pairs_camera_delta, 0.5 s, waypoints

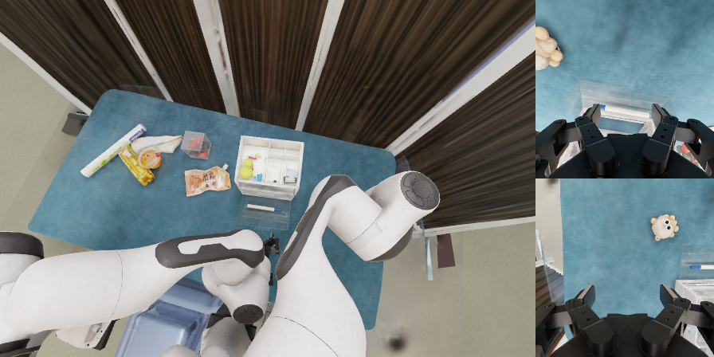R 257 115 701, 1 29 96, -99 -14 5, 85. L -26 209 840, 6 -31 95, -99 6 8, 68. Camera 956, 0 -29 -96

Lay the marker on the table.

R: position x=+0 y=+0 z=+0 rotation rx=+0.1 ry=+0.0 rz=+0.0 grip=+1 | L: position x=+2 y=-29 z=-15 rotation rx=-6.2 ry=+6.2 rz=-31.6 grip=-20
